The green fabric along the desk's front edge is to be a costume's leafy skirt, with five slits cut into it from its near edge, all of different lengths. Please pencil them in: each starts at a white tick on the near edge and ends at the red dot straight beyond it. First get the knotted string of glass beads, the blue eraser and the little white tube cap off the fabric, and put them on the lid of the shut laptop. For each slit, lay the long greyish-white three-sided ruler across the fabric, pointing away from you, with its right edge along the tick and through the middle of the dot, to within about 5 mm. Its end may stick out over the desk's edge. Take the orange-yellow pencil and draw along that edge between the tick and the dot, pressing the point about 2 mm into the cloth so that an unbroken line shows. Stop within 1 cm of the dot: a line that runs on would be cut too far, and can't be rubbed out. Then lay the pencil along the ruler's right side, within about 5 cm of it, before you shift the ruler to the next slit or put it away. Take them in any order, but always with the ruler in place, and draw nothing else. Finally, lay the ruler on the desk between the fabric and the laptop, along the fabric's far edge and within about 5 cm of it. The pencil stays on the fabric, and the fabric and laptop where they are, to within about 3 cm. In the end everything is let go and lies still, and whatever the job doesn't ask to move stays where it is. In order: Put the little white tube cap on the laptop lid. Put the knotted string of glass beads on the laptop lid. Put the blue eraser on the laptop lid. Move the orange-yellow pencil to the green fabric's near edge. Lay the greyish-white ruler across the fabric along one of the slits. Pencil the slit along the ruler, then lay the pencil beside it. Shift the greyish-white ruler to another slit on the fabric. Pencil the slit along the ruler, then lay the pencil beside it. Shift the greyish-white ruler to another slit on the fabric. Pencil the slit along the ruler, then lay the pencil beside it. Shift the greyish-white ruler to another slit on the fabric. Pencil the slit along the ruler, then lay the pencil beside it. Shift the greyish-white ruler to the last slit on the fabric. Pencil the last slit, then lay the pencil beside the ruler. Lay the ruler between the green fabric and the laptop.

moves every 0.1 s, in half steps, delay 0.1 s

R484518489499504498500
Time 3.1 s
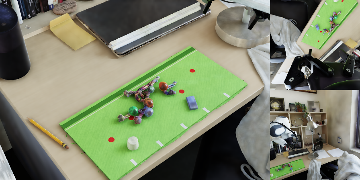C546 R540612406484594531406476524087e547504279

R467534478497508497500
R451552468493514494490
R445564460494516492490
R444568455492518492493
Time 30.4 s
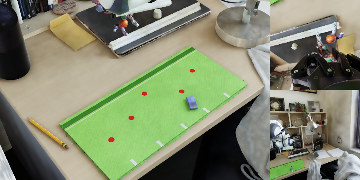C546 R485654476486591540405499469048e537551352

R487520561498560506490
R487538561498558506490
R491552556498552506490
R495556546499544504490
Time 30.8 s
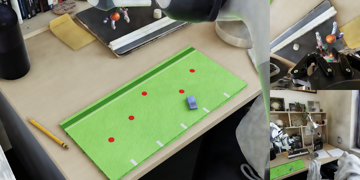C546 R482654484495591542400497496048e528558354

R501560534499530504490
R504558522499520504490
R509552513499514502490
R512546508499512502490
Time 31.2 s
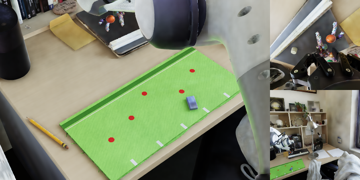C546 R480660488499590543400495507048e523568356

R511542505498510501490
R510538503498510501490
R508538500498510501490
R509540498498510501490
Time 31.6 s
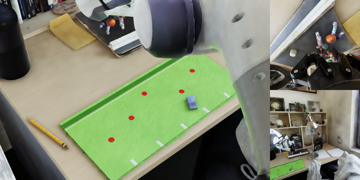C546 R480664489499590543400495508048e523572356

R509536498498510501490
R511530497498510501490
R511524497498510501490
R511520497498508501490
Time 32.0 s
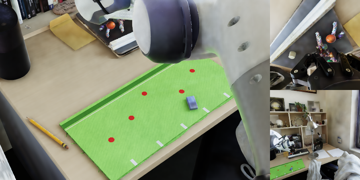C546 R480666489500590543400496509048e523574357

R511520497498508501490
R511520497498508501490
R511518497498508501490
R507514498
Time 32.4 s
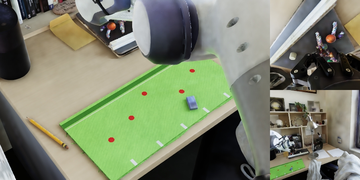C546 R481667489500590543401495511048e523575357

R502506499
hold
hold
hold
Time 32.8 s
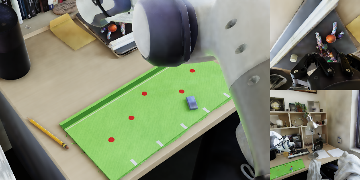C546 R482669489501591542401495513048e523576357

hold
hold
R501500498500500500518
R501500498500500500518
R501500498500500500518
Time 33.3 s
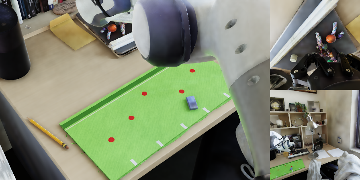C546 R482669489501591542401495513051e523576357

R501500498500500500511
R508466488498498499500
R515434475
R531432448494494498500
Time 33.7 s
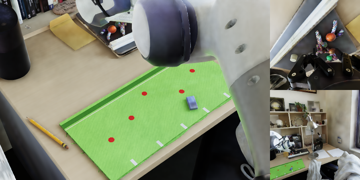C546 R482668489501590543401495513066e523574357

R545442421488490499500
R557460400486488498500
R547476407488488499500
R543486398487486501493
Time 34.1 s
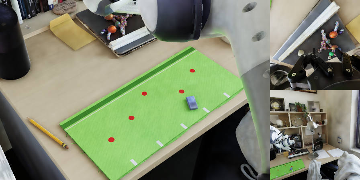C546 R487660484502592540401497513066e525562354

R539492390487484501493
R541492383487482503495
R532490401489482503500
R532486399489482501500
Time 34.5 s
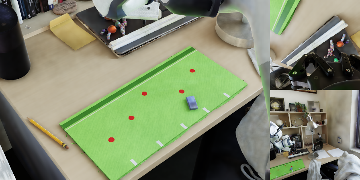C546 R494661473502594535401499510059e529551351

R533484395491482502500
R535486387489482501500
R527484404491484504500
R529484402491482504494
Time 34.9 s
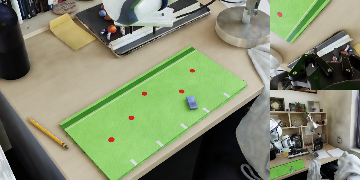C546 R501662462502596529400500506059e533543347

R532484399493482504494
R536484392491480502500
R526484408493482502500
R526482408493482502500
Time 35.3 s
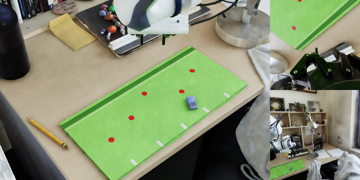C546 R508662451501597524400501502053e537536343

R527480404493482502500
R533482397493482502500
R526482414495484503500
R527480412495484503494
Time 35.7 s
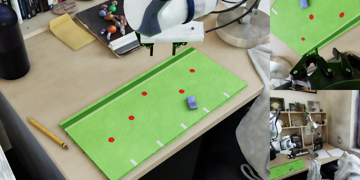C546 R514663440501598519400501498053e541530339

R528482408495482503494
R532482399493480502500
R525482416497482503500
R527480416498482501500
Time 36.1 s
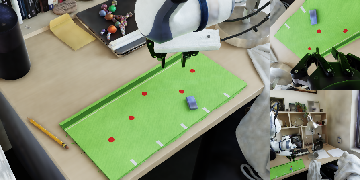C546 R520663430500599514400501495047e544526334

R524480420498482501500
R522480421498484501500
R520480429498484501500
R515480440499486502500
